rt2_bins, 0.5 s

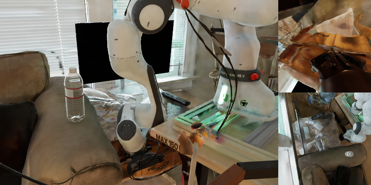R 319 172 113, 35 -52 -78, 49 81 -32, 0. Camera -329 780 781, 68 -63 -36, -68 -73 0

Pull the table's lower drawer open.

0 125 128 122 127 128 128 255
